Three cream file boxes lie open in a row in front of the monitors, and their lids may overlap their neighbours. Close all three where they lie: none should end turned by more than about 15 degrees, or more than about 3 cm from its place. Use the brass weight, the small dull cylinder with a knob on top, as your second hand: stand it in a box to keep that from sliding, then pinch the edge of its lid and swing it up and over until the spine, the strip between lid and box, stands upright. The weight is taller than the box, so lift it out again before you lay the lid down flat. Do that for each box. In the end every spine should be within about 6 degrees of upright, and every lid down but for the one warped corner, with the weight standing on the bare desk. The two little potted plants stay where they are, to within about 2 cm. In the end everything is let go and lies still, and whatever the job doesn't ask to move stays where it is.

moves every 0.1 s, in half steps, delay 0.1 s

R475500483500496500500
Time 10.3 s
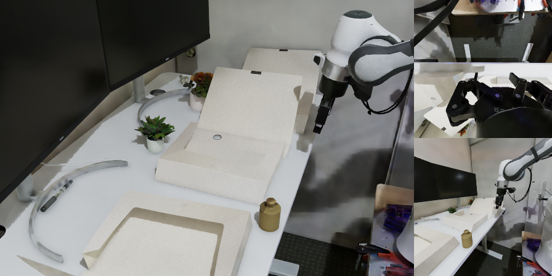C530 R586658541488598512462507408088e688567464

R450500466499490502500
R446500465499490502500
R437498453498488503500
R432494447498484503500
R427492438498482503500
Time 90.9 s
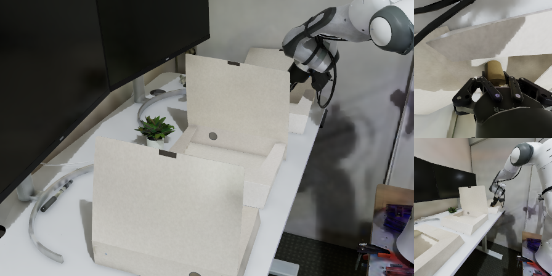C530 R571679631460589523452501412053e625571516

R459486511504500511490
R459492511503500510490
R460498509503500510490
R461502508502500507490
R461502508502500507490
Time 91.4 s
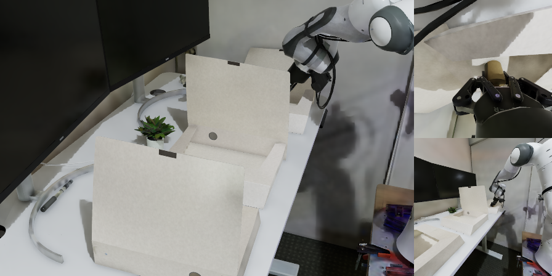C530 R570679632458588524452501412053e625571516

R462502506501500506490
R462502506501500506490
R462502506
R462502506
R462502506
R465502503
R469502501
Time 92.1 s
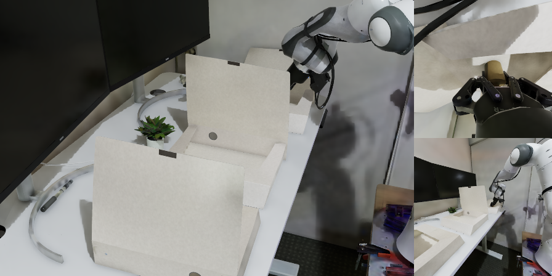C530 R569679633457587524452501412053e625571516

R474502500
R483502499
R490502497
R495502496
R497502495
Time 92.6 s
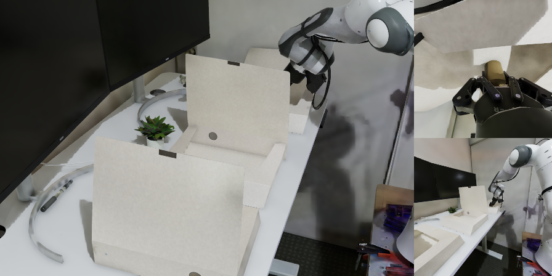C530 R566679633456586525452501412053e624572517

R497502495
R497502495
R498502496
R498502496
R498502496
R498502496
R498502496
R498502496
R498502496
R498502496
R498502496
R498502496
R500502497500500500516
R500502497500500500516
R500502497500500500516
R506498502500500500509
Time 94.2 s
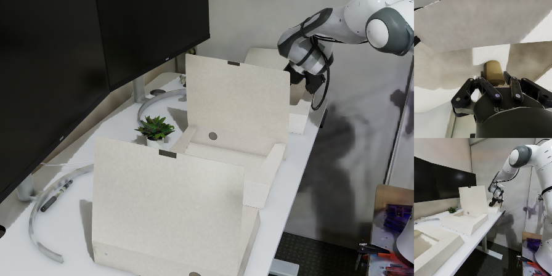C530 R564680632455586524452500412064e623572517

R512492507
R514488508
R511488506
R508488503
R504490501
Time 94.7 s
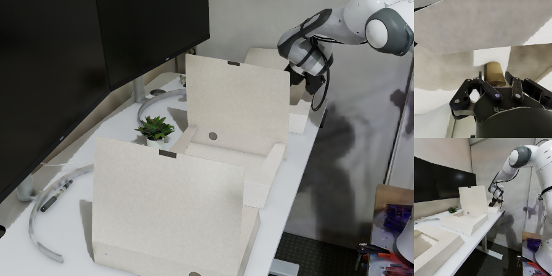C530 R565680633455586524452499412069e623573518

R502492497
R501496496
R504470488495502509500
R508446481492508519500
R513408470490512533500
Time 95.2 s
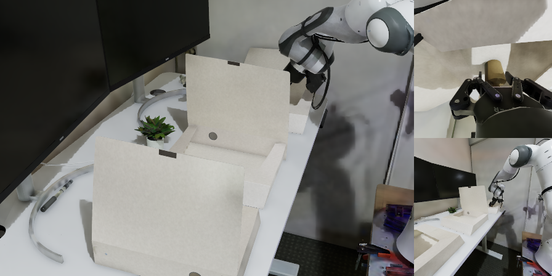C530 R565677633454585524451499413069e625571517

R519384459487516543500
R526374454486518547500
R530376452485518549500
R540402465485518549500
R549426477483518548500
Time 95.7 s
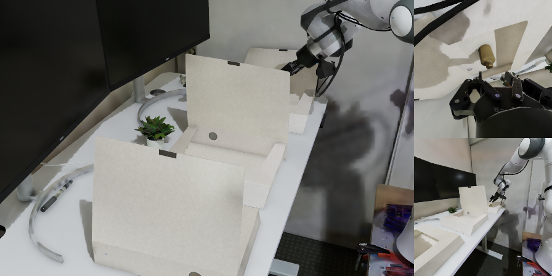C530 R568658631437574525445480419069e634565510

R564464499484518546495
R576492519484516543495
R562508521487512533500
R561524533488512529500
R556534542489512527500
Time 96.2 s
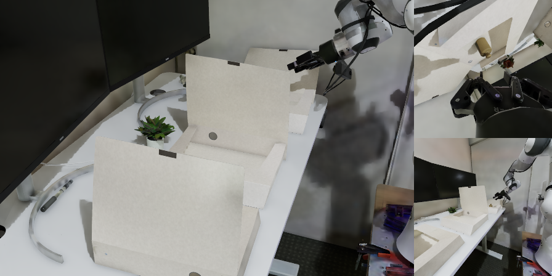C530 R581647632419552527447455428063e643563508

R560544550488512529500
R568548559488512529492
R572548564488512529492
R572546570489512530494
R570546570489512530500
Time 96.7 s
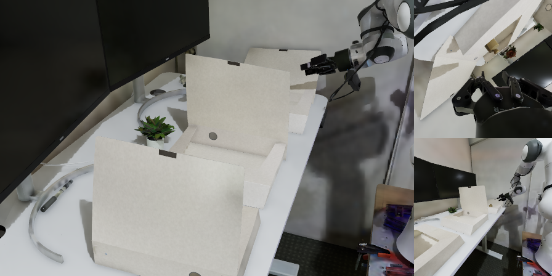C530 R594651639412536531452440435055e643566516

R570548570487512530500
R570550570487512530500
R570552570487512530492
R570552570485512532492
R570552570484510530494
